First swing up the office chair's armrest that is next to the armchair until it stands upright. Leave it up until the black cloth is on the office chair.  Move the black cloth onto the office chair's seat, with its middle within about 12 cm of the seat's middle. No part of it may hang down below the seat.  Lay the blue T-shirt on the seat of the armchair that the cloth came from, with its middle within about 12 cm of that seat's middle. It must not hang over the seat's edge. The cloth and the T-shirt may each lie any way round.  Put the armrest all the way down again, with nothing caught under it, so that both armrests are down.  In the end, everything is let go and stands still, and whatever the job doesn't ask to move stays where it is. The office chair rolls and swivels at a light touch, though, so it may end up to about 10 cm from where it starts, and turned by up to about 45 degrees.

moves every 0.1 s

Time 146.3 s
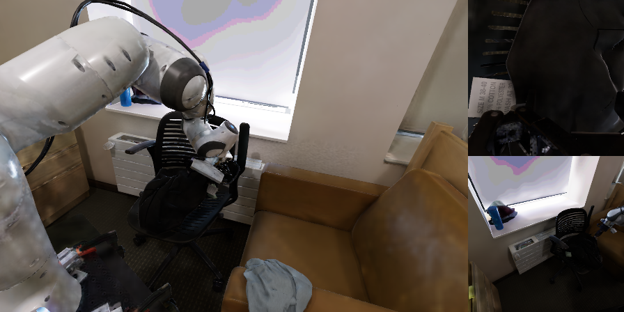C529 R469656470459589520411456512082e463519375

R514430487
R513427481496501499500
R516430469495504497500
R519427459494507496500
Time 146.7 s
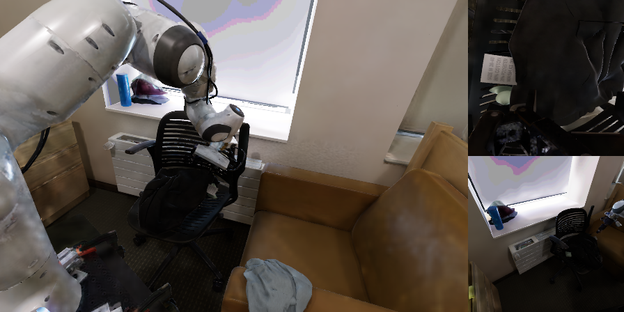C529 R474639469461589521410458512082e463506370

R515441462494507497500
R516450457493508496500
R517460453493510495500
R519464449493512493500
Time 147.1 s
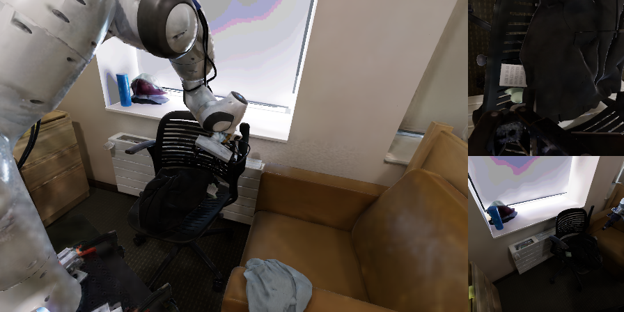C529 R478628459465592520410461520082e460494364

R516469460494510494500
R517470459495511493500
R519471458495512492500
R523471453495514491500
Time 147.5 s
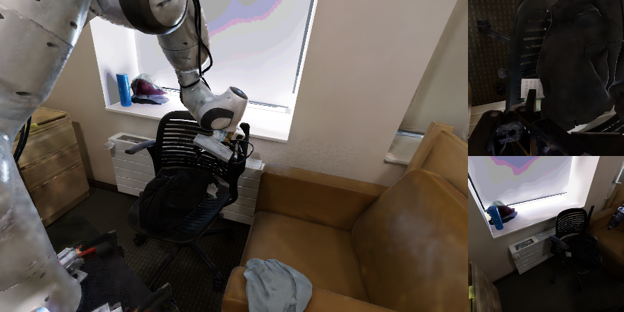C529 R482625450470594519410466528082e457488359

R519473461496511492500
R519472459496512492500
R520471458496513491500
R522471453495514490500
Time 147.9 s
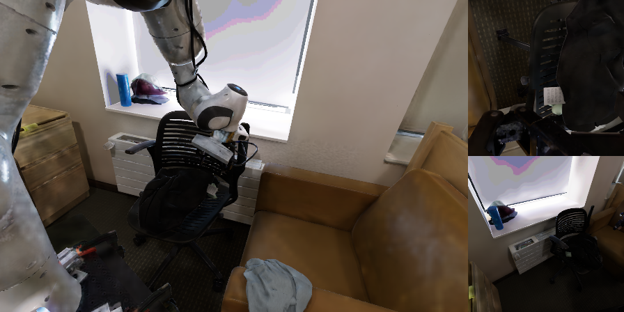C529 R487622440478596518412472538082e454481355

R518473462496511492500
R518473461495511492504
R520473460495512491500
R523473455495513490500
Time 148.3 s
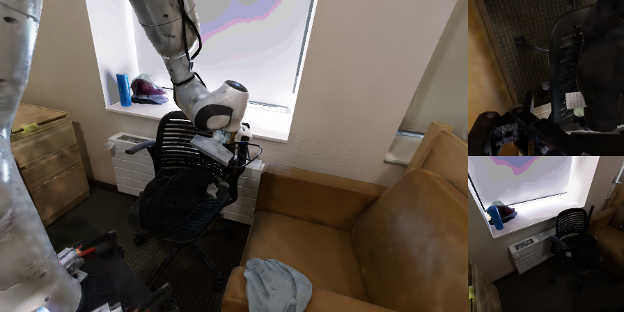C529 R493619428486598516415480549087e450476349

R518476464496510492500
R517476463496510493500
R519476461496512493500
R523476457496513492500
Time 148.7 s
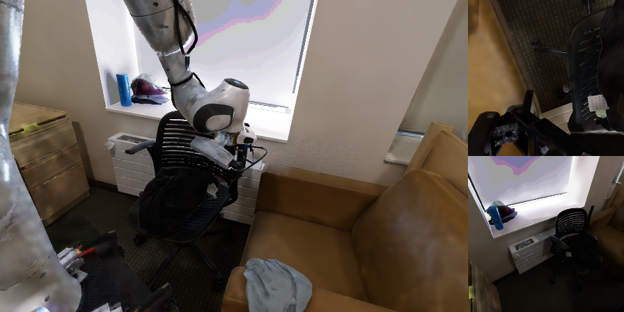C529 R497617419491599514419485557087e447472346

R518478466497511493500
R518478465497511494500
R519479463497512494500
R523479458496513494500
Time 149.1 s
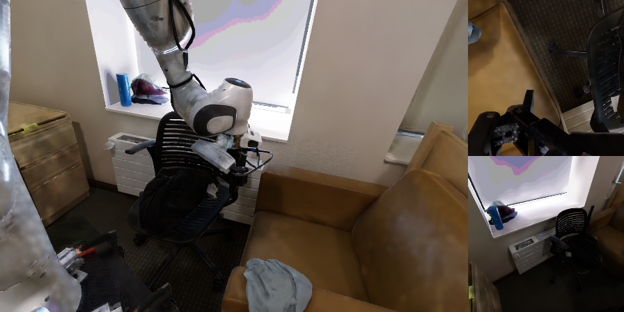C529 R503615406497599511426490566087e445470342

R518480467497511495500
R519481466498511495500
R520482465498512495500
R524483459498513495500
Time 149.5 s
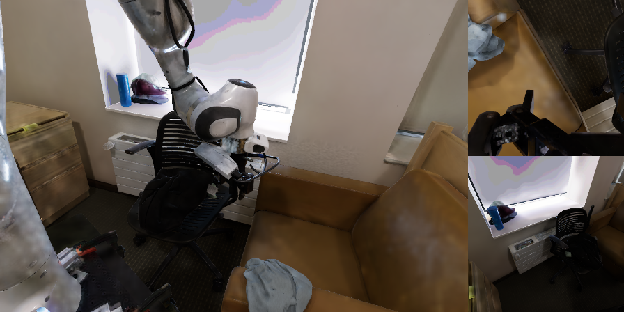C529 R509614396501600509432494573087e444468339

R520483467498511496500
R521484466498511497500
R523484464498512497500
R526486459498514497500
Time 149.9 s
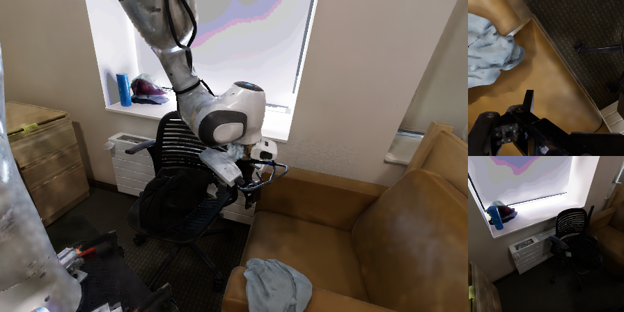C529 R514614387503600506440497580087e445468336

R521486466499511498500
R522487466499511498500
R523488465499512498500
R526489460499514499500
